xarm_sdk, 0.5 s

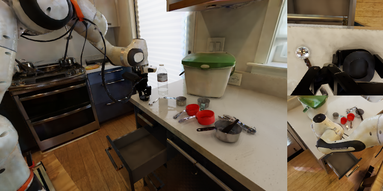R 648 100 9, -1 1 -100, 22 97 1, 63. Camera 85 -458 386, 65 64 -41, 67 -73 -8
arm.set_servo_cartesian([647.8, 99.7, 9.3, 179.6, -0.5, 167.1])
arm.set_gripper_position(612)

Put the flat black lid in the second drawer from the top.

arm.set_servo_cartesian([574.3, 98.5, 60.4, 180.7, 0.8, 167.7])
arm.set_gripper_position(224)
